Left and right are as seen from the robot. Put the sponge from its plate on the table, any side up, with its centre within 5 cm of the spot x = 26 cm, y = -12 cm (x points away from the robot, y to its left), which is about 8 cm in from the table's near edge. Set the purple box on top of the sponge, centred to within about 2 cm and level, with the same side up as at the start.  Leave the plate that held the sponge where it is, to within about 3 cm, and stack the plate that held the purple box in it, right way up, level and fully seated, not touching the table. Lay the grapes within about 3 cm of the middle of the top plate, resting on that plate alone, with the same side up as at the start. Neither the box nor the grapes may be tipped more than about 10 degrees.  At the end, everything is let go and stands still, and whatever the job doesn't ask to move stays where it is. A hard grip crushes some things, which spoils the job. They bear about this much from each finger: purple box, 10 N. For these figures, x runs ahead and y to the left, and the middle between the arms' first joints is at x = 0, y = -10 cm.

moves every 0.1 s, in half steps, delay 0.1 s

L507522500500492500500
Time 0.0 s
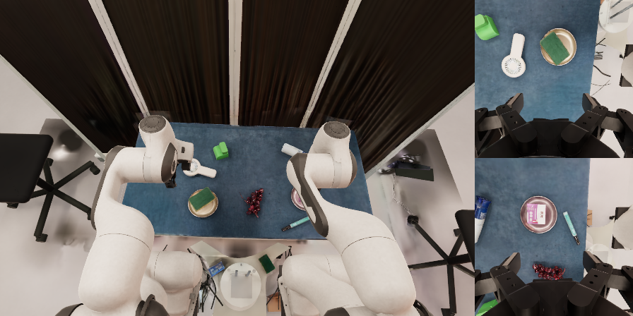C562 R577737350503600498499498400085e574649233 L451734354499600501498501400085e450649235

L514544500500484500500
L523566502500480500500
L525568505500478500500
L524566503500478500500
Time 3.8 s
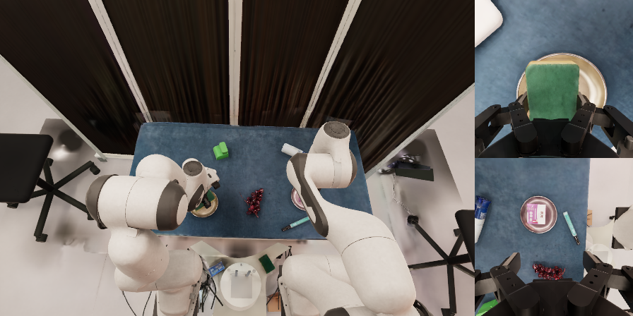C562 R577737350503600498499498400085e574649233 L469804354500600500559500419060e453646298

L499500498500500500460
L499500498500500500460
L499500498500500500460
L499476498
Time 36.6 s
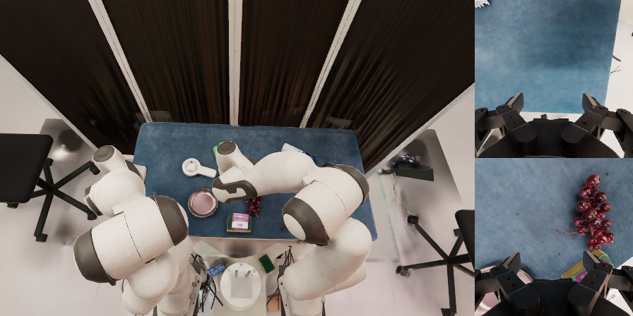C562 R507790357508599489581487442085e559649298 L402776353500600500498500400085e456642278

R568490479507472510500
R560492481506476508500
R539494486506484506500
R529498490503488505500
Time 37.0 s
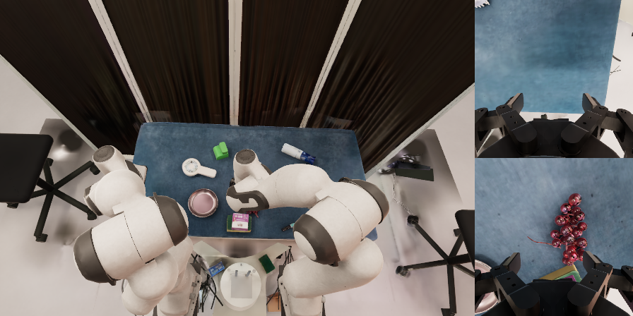C562 R519789353504600495591494458085e563645287 L402776353500600500498500400085e456642278

R529500490502488503500
R532500493502488503500
R523498494504490502500
R516502494502492503500
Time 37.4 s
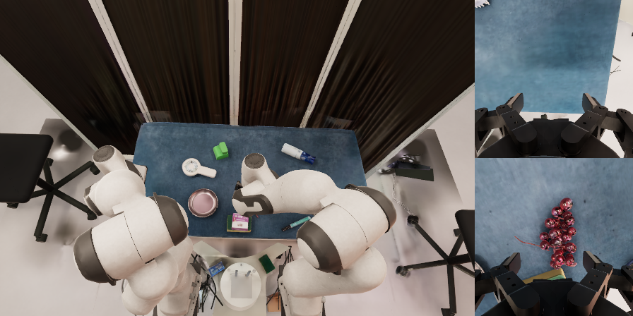C562 R525789352502600497594497466085e565643283 L402776353500600500498500400085e456642278

R516504494502492503500
R516506494502492503500
R514504496502492503500
R508506497
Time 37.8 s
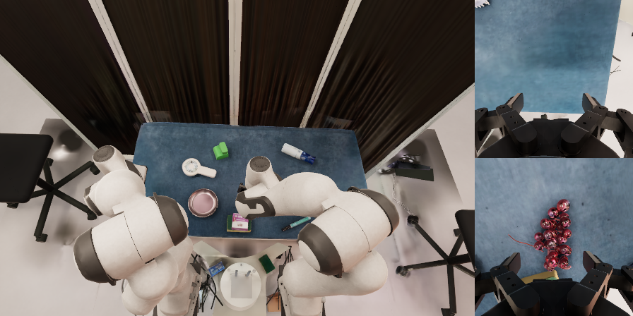C562 R528790351500600499596499472085e565643282 L402776353500600500498500400085e456642278

R506510498
R502508499
R502506499
hold
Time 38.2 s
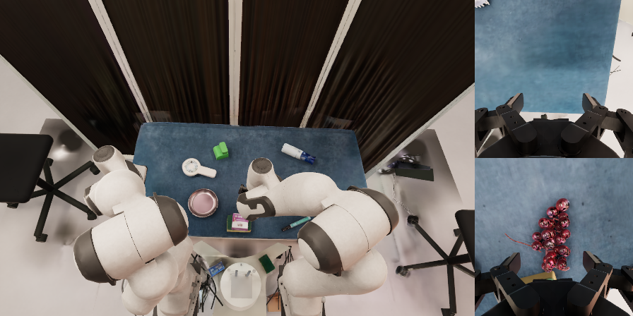C562 R528791350500600499596500473085e565643283 L402776353500600500498500400085e456642278

hold
R501524504
R498546508
R497566509
R498562508
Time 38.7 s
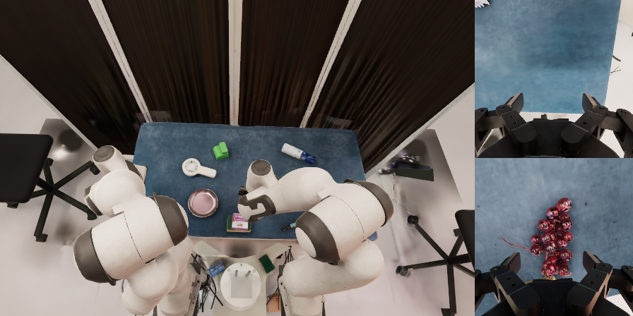C562 R528797351500600499596500473085e564645290 L402776353500600500498500400085e456642278

R501546504502498499460
R499534503502498499460
R498516501500500500460
R499506503500502500460
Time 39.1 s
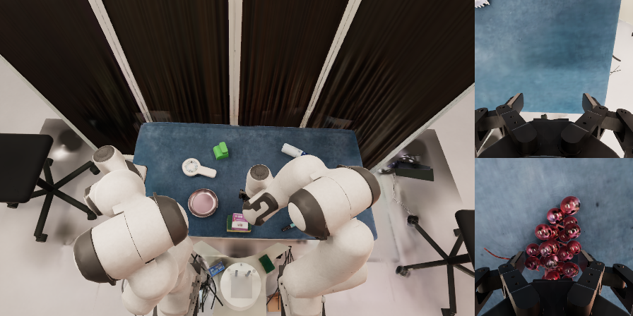C562 R528806352500600500597500474068e563650301 L402776353500600500498500400085e456642278

R501500502500500500460
R502502499500500500460
R502502499500500500460
R502502499500500500460
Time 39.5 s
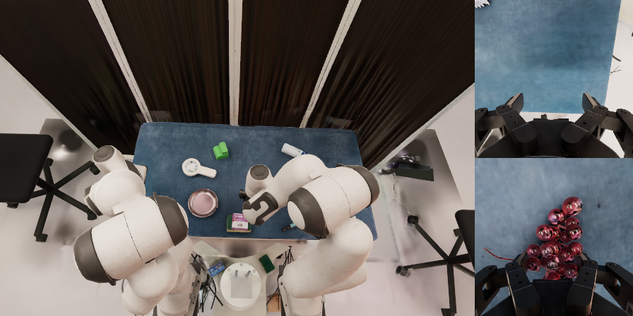C562 R528806352500600500597500474060e563650302 L402776353500600500498500400085e456642278

R502476499
R502452499
R502424499
R501418497
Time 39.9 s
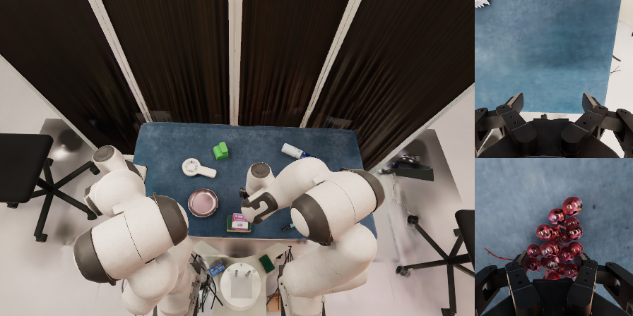C562 R528800352500600500597501474060e564647296 L402776353500600500498500400085e456642278

R499452496
R501486497
R501508497
hold
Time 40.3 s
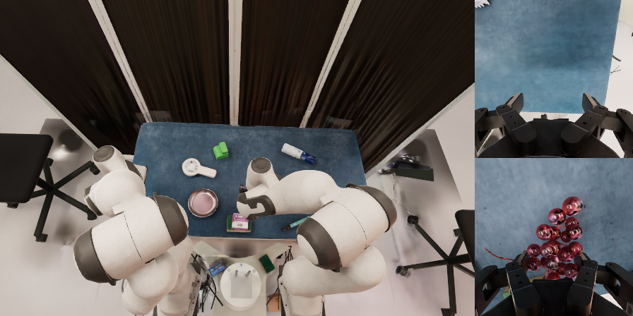C562 R528792352500600500596500474060e565644285 L402776353500600500498500400085e456642278

R499496503
hold
hold
hold
